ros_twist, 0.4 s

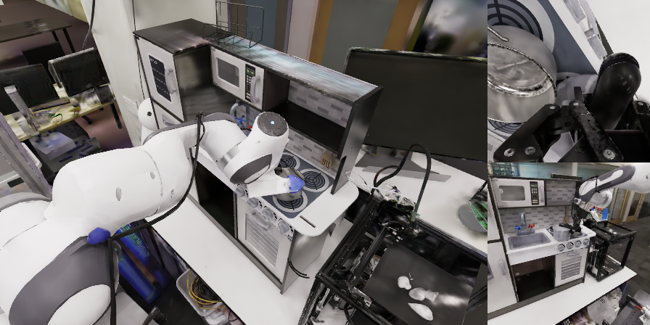R 634 19 586, 26 26 -93, -72 70 -1, 39. Camera 109 -306 1237, 60 43 -68, 58 -81 0

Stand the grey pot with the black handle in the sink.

twist: {linear: {x: 0.001, y: 0.000, z: 0.001}, angular: {x: 0.00, y: 0.00, z: 0.00}}
gripper: {position: 0.039}
